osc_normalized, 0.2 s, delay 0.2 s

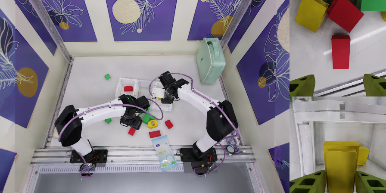R 316 -134 105, 33 11 -94, 94 -11 32, 31. L 152 66 91, 0 1 -100, -42 -91 -1, 54. Camera -164 -11 946, 50 0 -86, -1 -100 -1

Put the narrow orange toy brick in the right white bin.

[0.000, 0.000, 0.000, 0.000, 0.000, 0.000, 0.62, 0.000, 0.000, 0.000, 0.000, 0.000, 0.000, -0.19]
